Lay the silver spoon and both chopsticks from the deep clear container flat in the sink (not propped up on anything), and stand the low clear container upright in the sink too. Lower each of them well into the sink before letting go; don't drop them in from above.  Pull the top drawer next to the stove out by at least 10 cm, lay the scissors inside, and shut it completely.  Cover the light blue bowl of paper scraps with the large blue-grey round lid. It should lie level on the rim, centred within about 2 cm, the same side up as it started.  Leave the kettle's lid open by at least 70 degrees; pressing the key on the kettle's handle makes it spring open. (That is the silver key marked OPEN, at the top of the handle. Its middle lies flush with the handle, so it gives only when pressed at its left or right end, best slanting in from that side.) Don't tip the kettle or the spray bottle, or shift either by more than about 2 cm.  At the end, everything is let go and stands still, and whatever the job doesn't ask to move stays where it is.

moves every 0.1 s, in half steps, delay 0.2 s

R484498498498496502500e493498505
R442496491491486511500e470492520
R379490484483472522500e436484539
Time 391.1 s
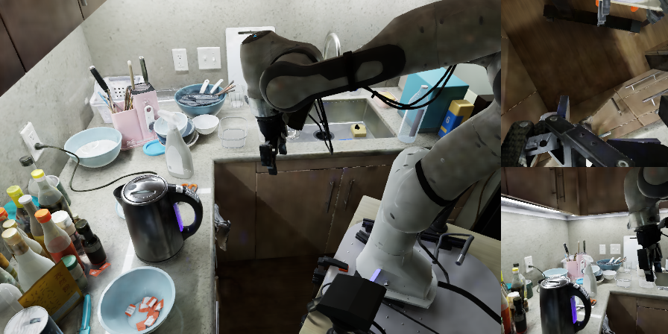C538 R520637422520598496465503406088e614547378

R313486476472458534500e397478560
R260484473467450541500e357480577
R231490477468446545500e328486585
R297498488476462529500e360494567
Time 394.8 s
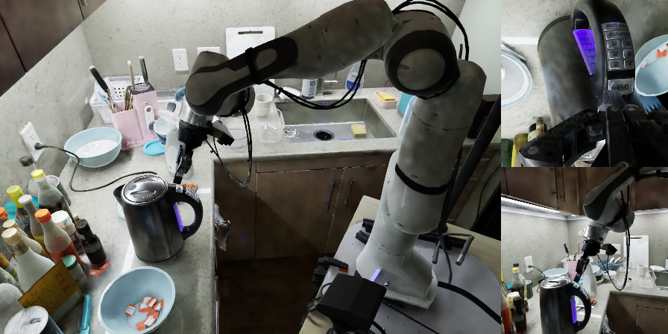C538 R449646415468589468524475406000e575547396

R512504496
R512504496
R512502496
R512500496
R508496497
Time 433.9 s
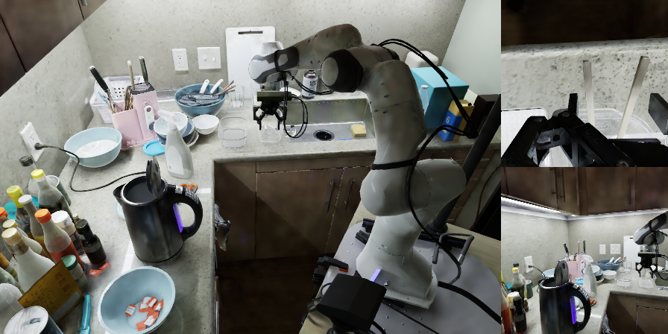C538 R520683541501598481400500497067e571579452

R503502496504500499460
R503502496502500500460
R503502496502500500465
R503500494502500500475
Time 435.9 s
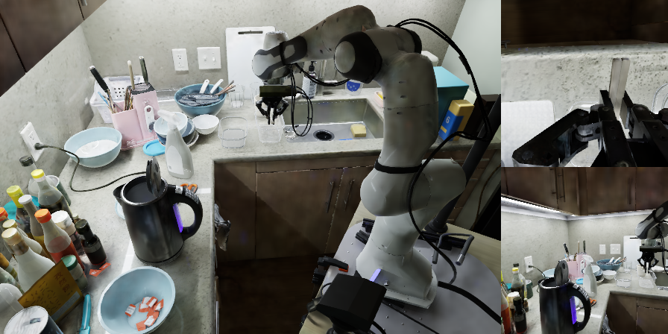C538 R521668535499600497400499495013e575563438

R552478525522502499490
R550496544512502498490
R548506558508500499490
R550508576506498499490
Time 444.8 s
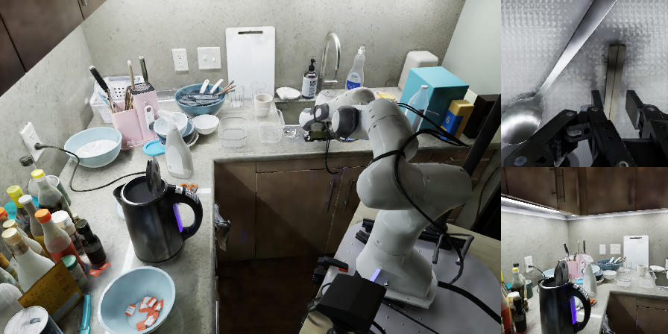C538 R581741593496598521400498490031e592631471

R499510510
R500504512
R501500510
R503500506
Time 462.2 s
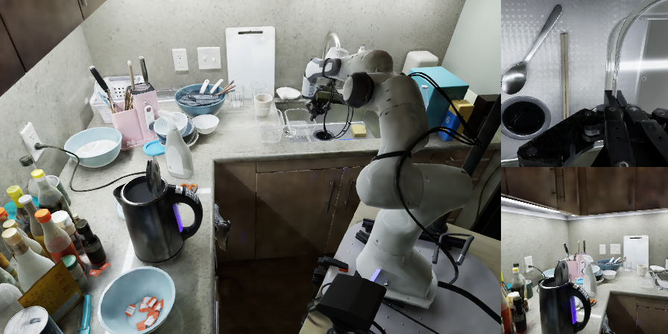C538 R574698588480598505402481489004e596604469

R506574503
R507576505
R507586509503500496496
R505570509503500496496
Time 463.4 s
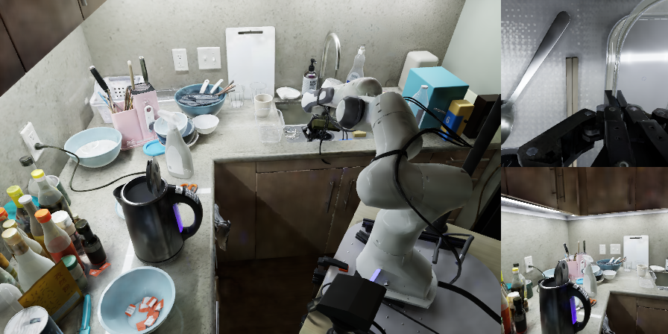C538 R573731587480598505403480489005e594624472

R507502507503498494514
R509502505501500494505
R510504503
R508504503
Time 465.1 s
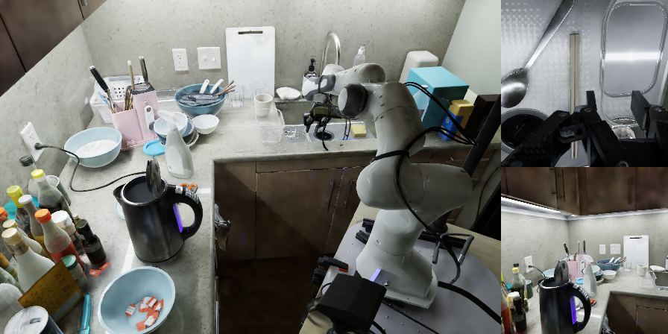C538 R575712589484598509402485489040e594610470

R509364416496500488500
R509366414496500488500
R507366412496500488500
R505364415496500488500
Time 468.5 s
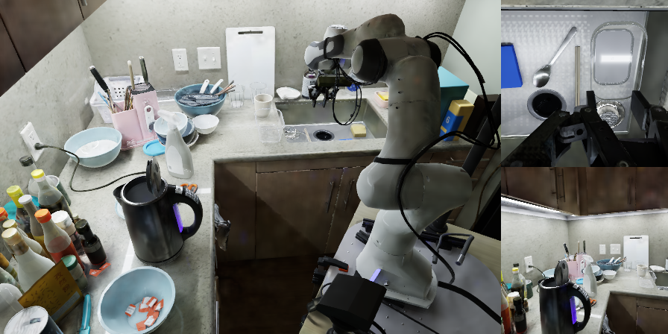C538 R575671574494599510401495489040e592573452

R479500477498498500500
R458502457498496500500
R439504435498494500500
R447502436
R448496428500496498500
R451494422502496498500
R446494412502494500500
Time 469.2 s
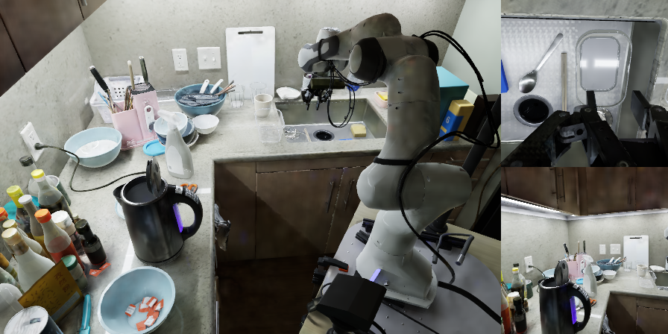C538 R567672569493599508401495487040e590572451

R460496423
R457496421502496500500
R457496419502496498500
R448498412502494498500
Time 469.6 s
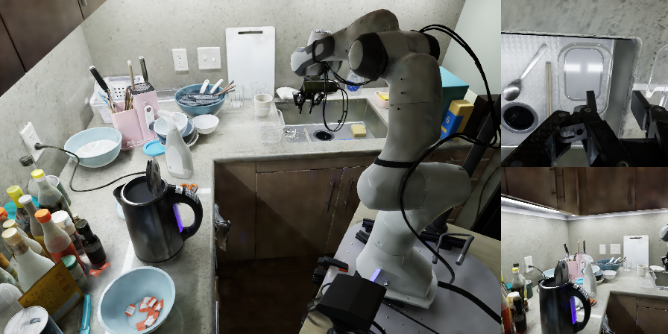C538 R558673561493599508401495484040e587567446

R460498425
R458498423
R457498421502496500500
R451498416502494500500
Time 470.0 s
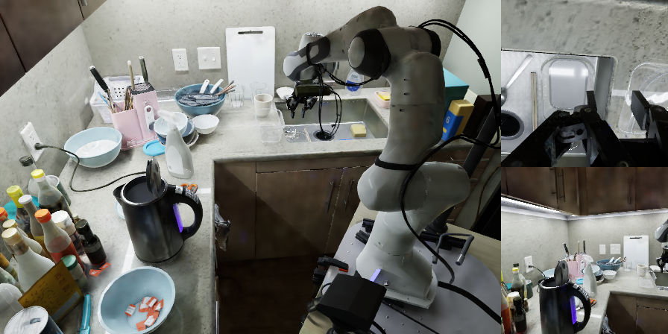C538 R549673553494600507402495481040e585564442

R462498426
R460498425
R460498423502496500500
R453498415502494500500
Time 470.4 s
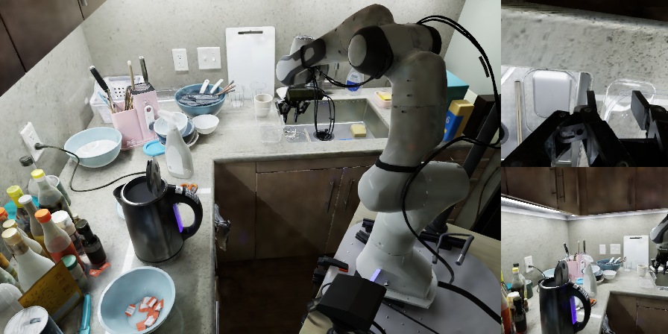C538 R540673544493600506402495479040e583561438

R465498430
R462498428
R460498427504496497500
R453500419
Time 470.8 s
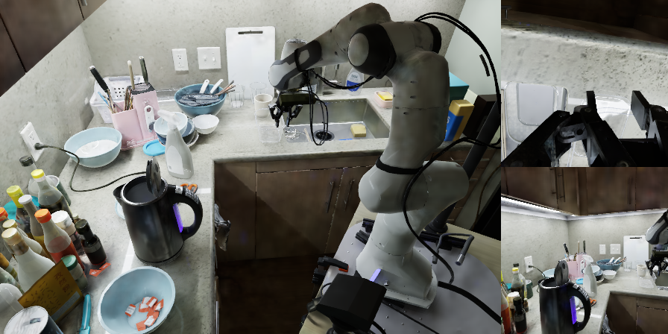C538 R531674535493600506403495476040e581558434

R465500430504496499500
R462500428502496500500
R464500426502496500500
R455500421502494500500
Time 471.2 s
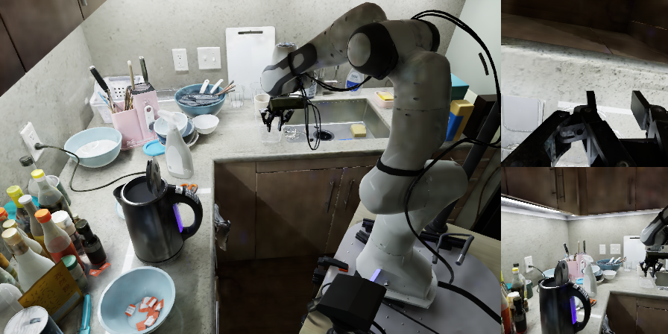C538 R523674527493600506404495474040e579557431

R467498434
R465498432
R463500430504496499500
R456502423504496499500
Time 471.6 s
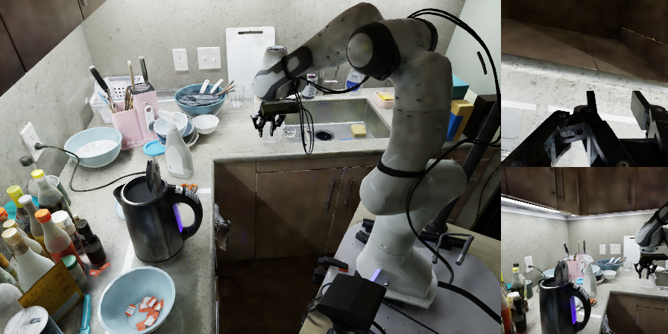C538 R514675519493600505404495471040e577556428

R467502434
R467500432502496500500
R465500432502496498500
R458500427504494497500
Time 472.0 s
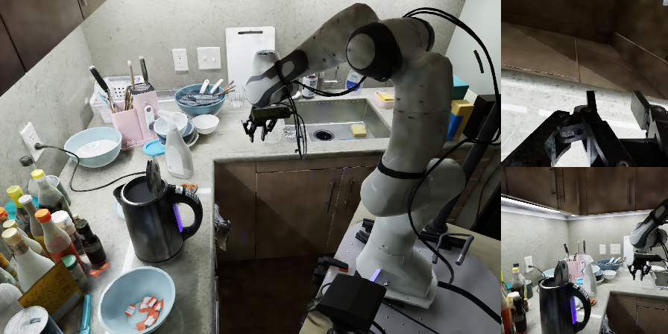C538 R505675510493600505405495469040e575555425

R470500437
R467502434502496500500
R465502434502496500500
R458502429502496500500
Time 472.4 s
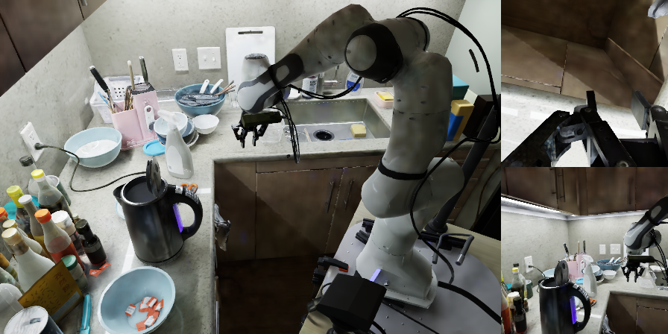C538 R497676502494600504406496466040e573555423

R468502440
R466502438502496500500
R463504436502496500500
R457506431502494500500
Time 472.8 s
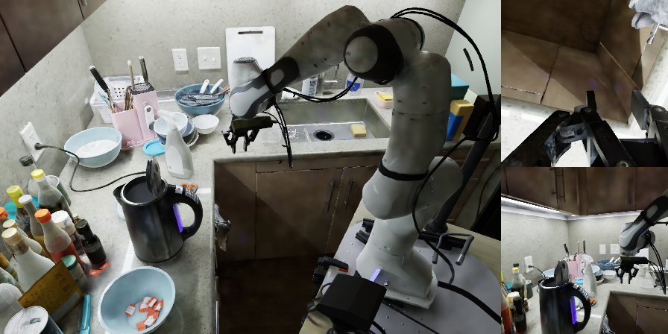C538 R489676493494600504407496464040e571555422

R466506442
R462508440
R458510441502496500500
R449512434500494500500
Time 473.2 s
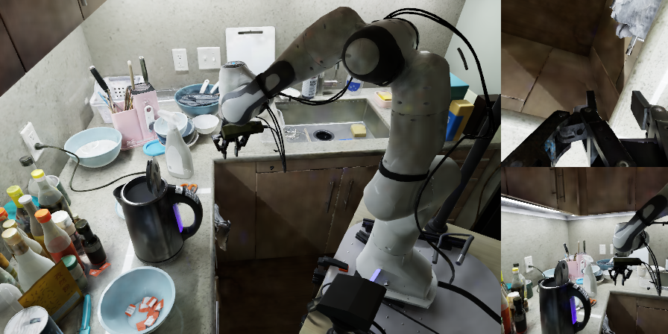C538 R481676484494600504408496461040e569555420

R459510447
R451510448500496500500
R447510450500496500500
R438512444500494500500
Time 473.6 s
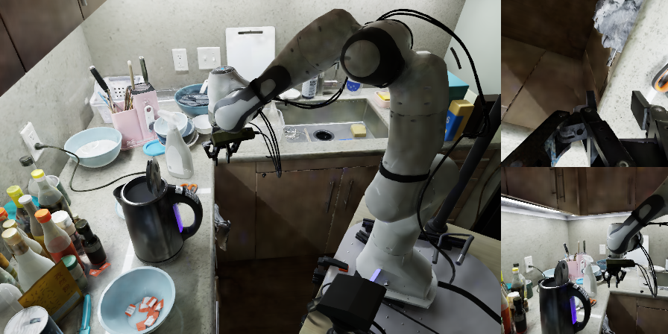C538 R473676475494600504409496459040e567555419

R452512454
R446514459496494497500
R439516464495494495500
R431518465493494495500
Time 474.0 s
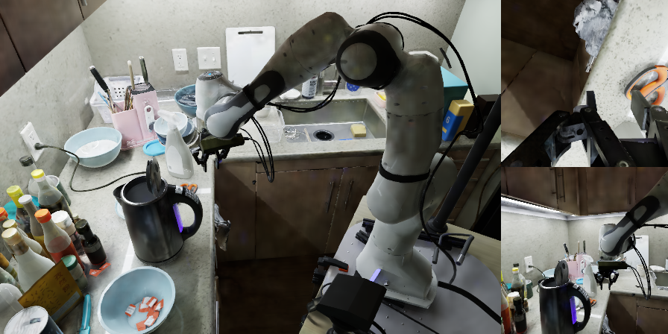C538 R465677468493600505410496456040e563557419

R419524470493494493500
R412528477491492493500
R411530485489492491500
R407534498489492491500
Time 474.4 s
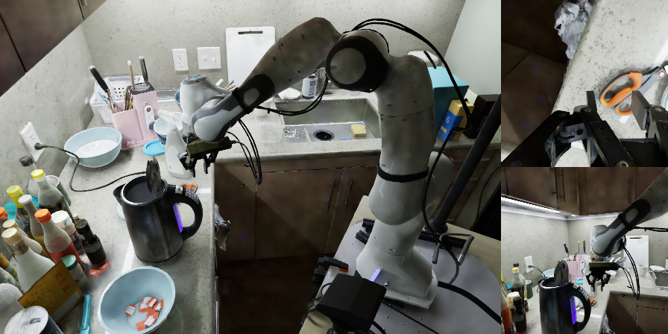C538 R454678462495600503412497453040e557561422

R404536509487492490500
R405536514487492490500
R423532514489492491500
R429530515491492493500
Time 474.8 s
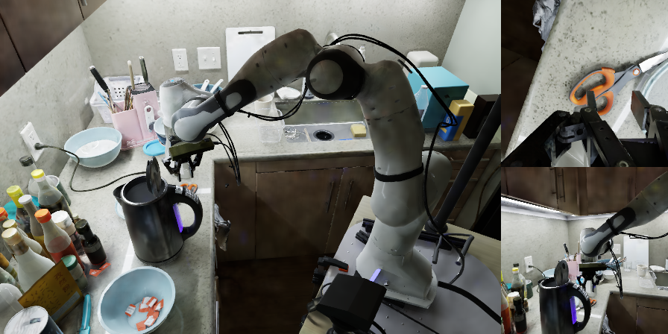C538 R442682461499600498413498450040e548571427

R439524514493490493500
R445520513493490493500
R451516510493490495500
R457514510495490495500
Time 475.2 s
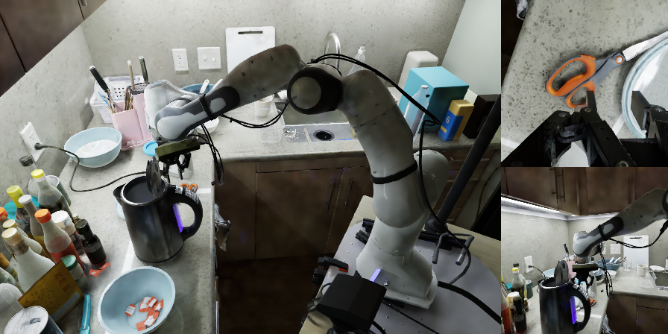C538 R432686463503600493414499449040e539584430

R463512509496490497500
R469510506496492497500
R472508504496492499500
R474506503498492498500
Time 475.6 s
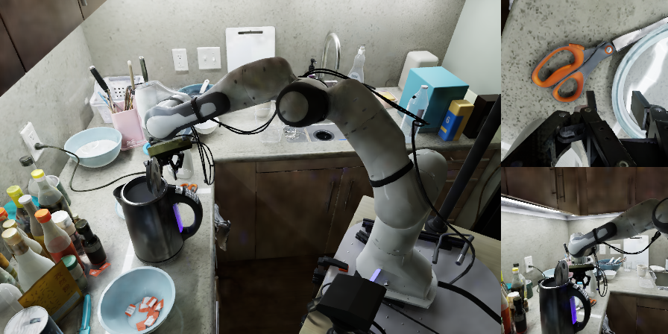C538 R427687464505599491415500448040e534592431

R474506503498490498500
R480504503498490498500
R484502500498492498500
R490502499498492500500
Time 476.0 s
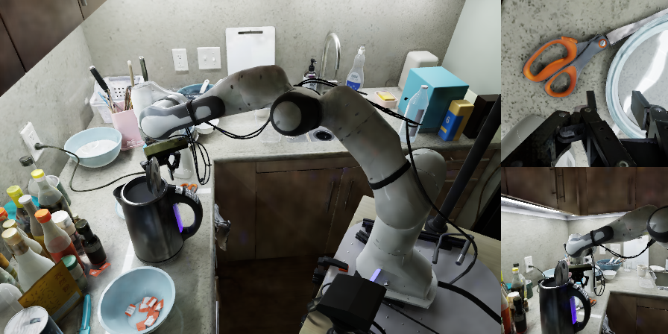C538 R424688465507599490415500447040e531598431

R494500499500492500500
R496498499500492500500
R498498498500492500500
hold
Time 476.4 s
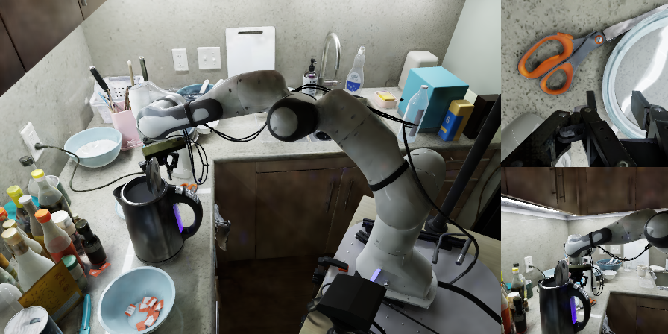C538 R423689465507599490415500447040e529602430

hold
hold
hold
hold
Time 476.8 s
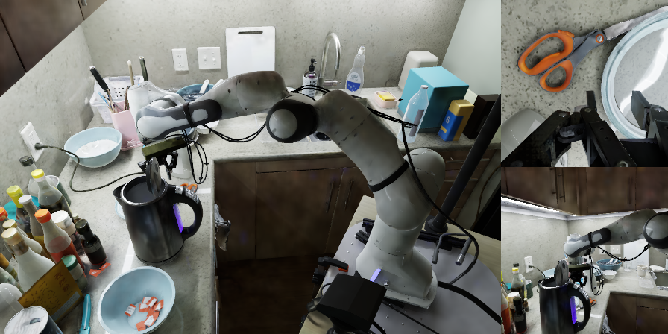C538 R423689465507599490417501444040e529602430

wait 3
R497528494504506503500
R495558493511512509500
R495564493511512509500
R505568491511510505500
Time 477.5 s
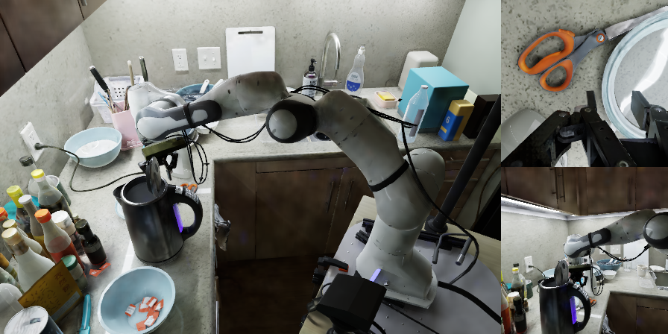C538 R422690465506599491417500444040e529602430

R509558493508508503500
R508544497508506501500
R506536499506504501500
R504524501506504501460
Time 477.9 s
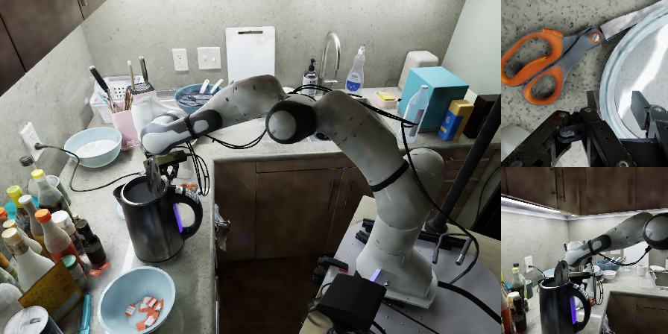C538 R422700464503600493415499447040e529603430

R502514502506504501460
R502506502506504501463
R500504502506504501472
R500502500506504501481
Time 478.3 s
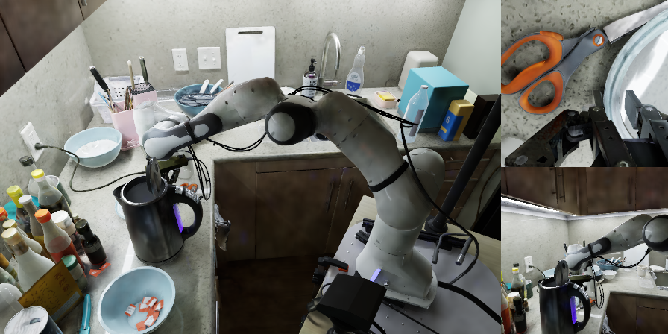C538 R422703464504600493415499448023e528604430

R502502500506502501487
R502502500506502501488
R506502499504502499488
R508502499
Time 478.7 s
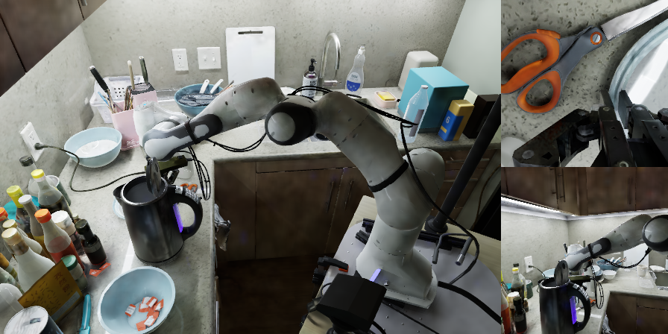C538 R421703464503600494414499448013e528603430

R508502499
R506502499
R506502499
R516458496
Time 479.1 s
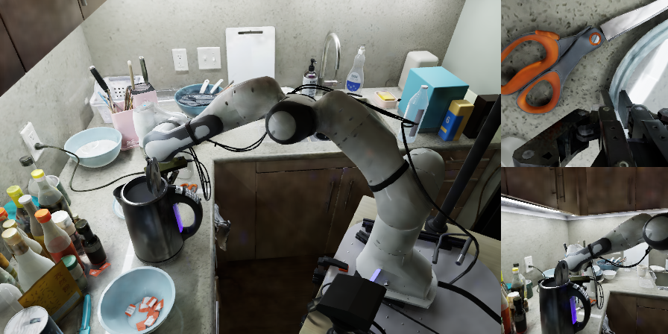C538 R421703464502600496414500449012e529602430

R525412493
R527368492
R525334489
R522320483
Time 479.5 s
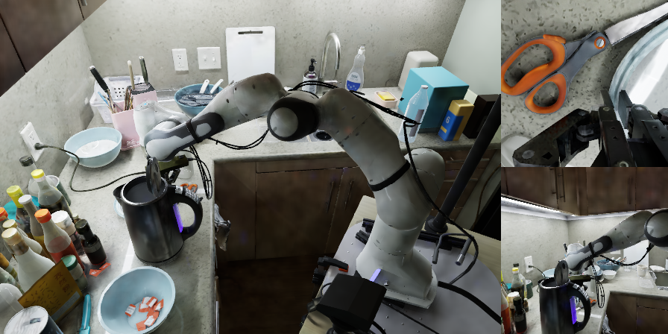C538 R423700464503600497414501449012e530598429

R519320479494500499490
R513374476492500501490
R507428477490500501490
R503472479488500502490
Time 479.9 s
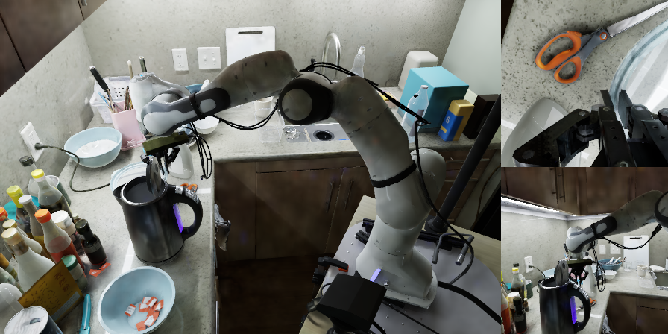C538 R426676465503600501414503449012e535586427

R501494480488500500490
R498496482488500500490
R494490483488500502490
R490486487490498503490
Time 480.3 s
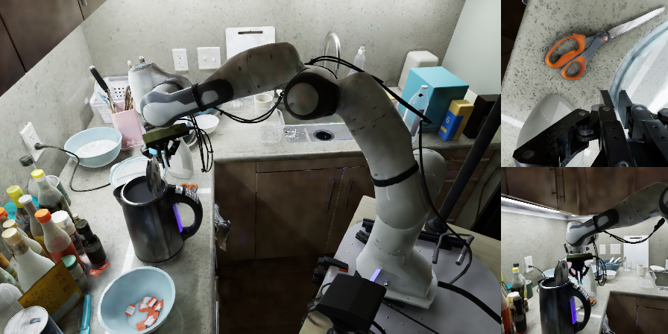C538 R427671465504600501414503449012e537583426

R491488493494498503490
R494490499
R494492501
R496496501
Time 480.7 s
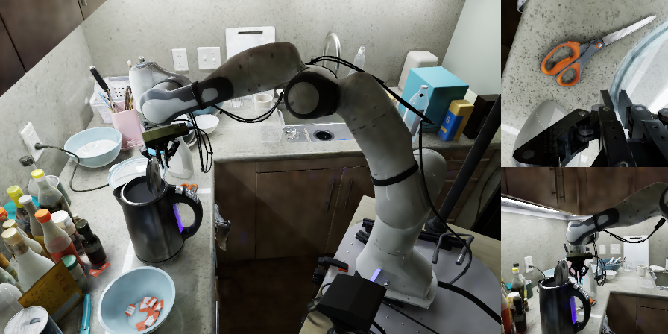C538 R427670462503600497414501450012e537582427

R496500501
R496504501
R498506500
R498506500
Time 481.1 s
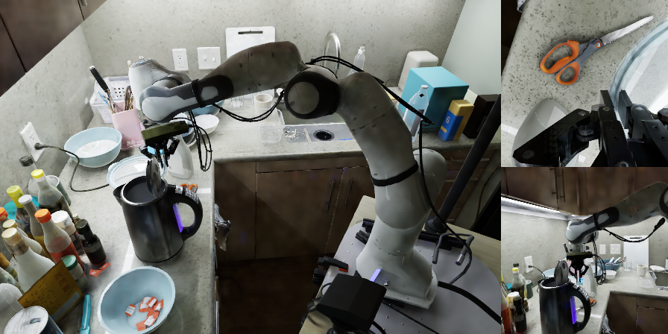C538 R427669462502600496414500449012e537582427

R498504500
R496502501
hold
hold
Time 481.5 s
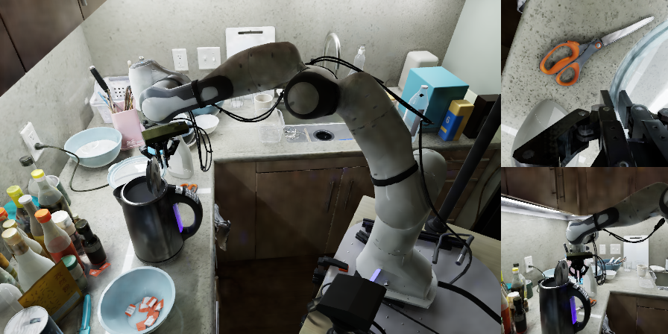C538 R427669462503600496414500449012e537583427

hold
hold
hold
hold
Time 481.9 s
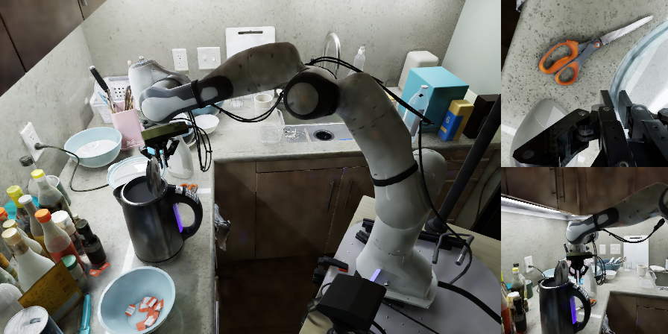C538 R426669462502600496414500449012e537583427

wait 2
R527486507
R554472509500502500490
R580458512500504500490
R582458507
R591454502
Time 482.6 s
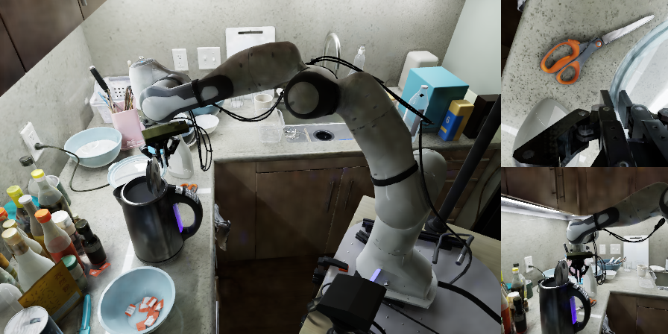C538 R428668463503600496414500449012e538582427

R598454497500504500490
R606454494
R594464494
R596462493502504502490
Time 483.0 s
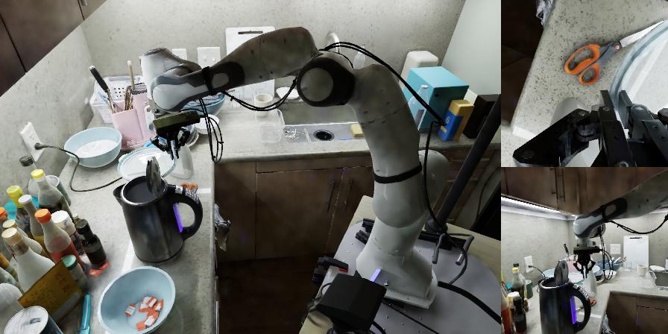C538 R437662466503600495413500451012e545573426

R600462493
R608460492
R594468492502504502490
R597466489
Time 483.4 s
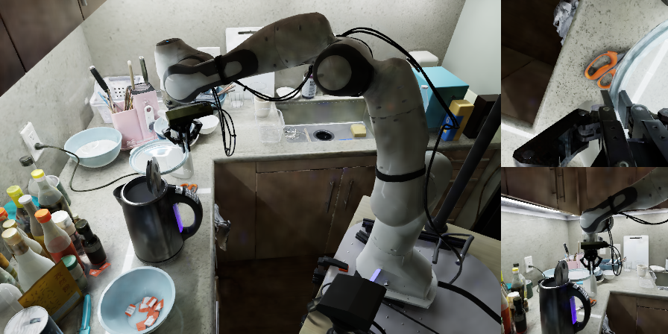C538 R448656467503600495412500452012e553565423

R601466483
R606466480502504502490
R611464473
R615464467
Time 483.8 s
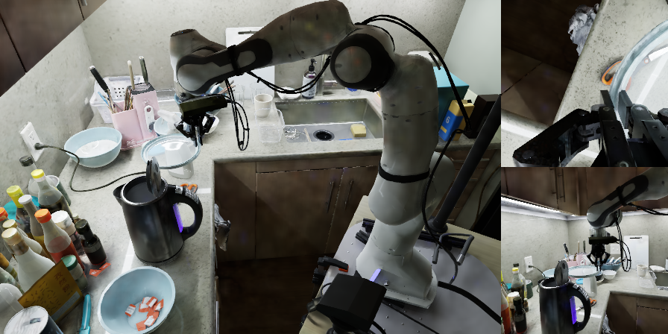C538 R458650467503600495411500453012e561557418

R608470464504504501490
R607474454504504501490
R606478446504506501490
R600482447504504501490
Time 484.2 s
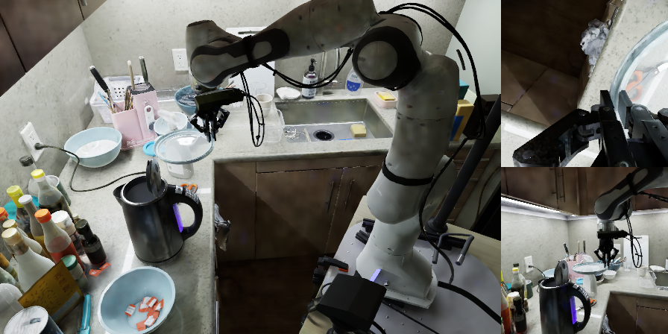C538 R470643464503600494411500454012e570551409

R599484439504504499490
R598488433504504499490
R598490431504504499490
R595494423
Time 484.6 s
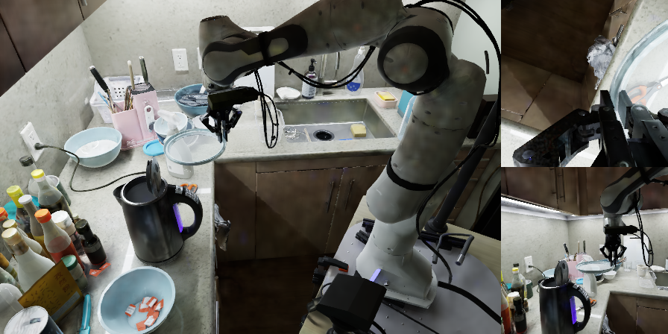C538 R480639456502600494411499455012e578547398

R592496417
R589498410
R573502430
R572504430
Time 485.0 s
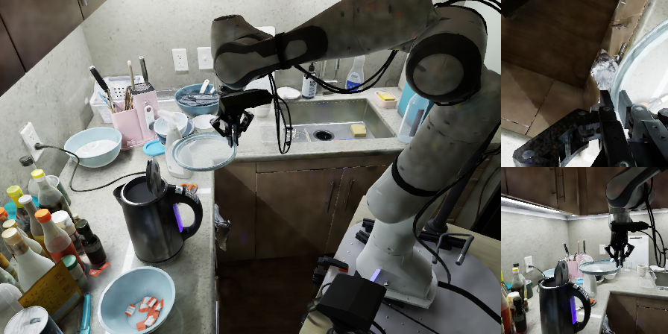C538 R488636445502600494411499455012e586545387

R573506428
R576506419
R566508435
R564508431504504501490
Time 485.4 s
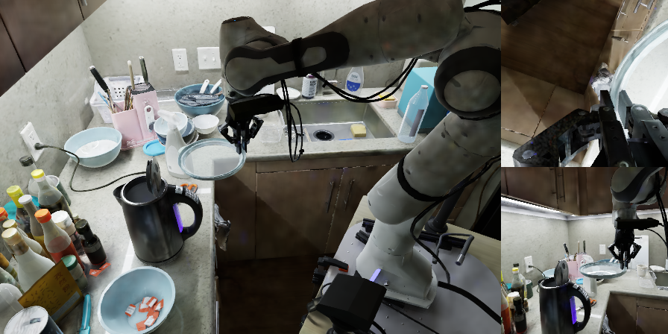C538 R495634434502600494411500455012e593545376

R563510427504506499490
R562512421504506499490
R557516414504508499490
R551520411504510499490
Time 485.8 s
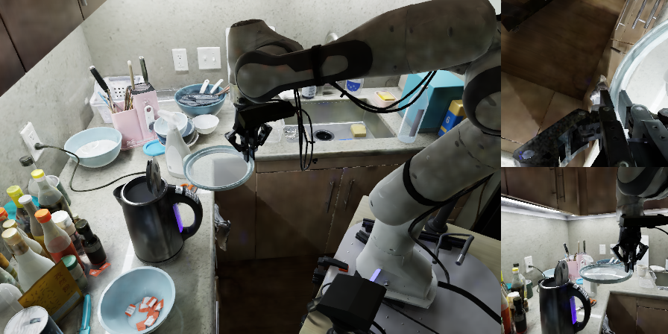C538 R500633423502600494412499453012e601547368

R544522424504510499490
R535530425504510499490
R524534424504512499490
R520534439504512499490
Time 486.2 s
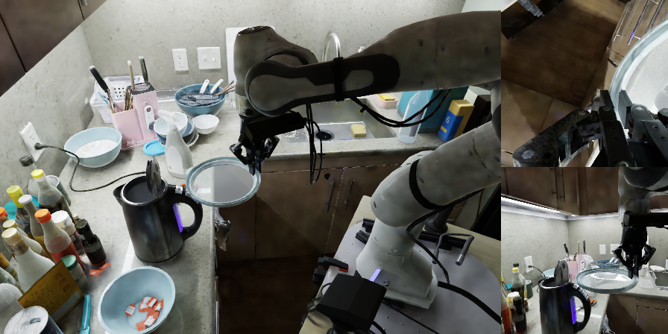C538 R503633410502600494412499453012e609550361

R508540438504512499490
R498544440504512499490
R494544452504512499490
R480550454504512501490
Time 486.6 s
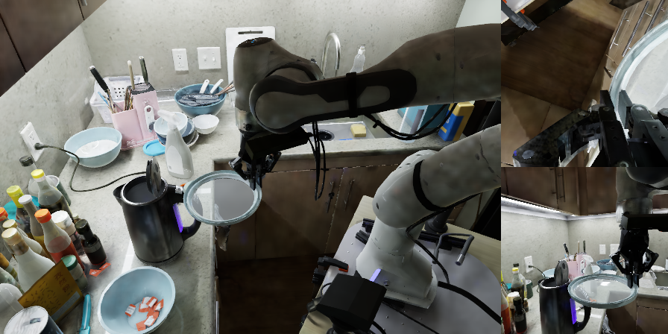C538 R503635398502600494412500453012e612552358

R468556456504512501490
R465556460502512500490
R455560462502512500490
R443560463500514500490
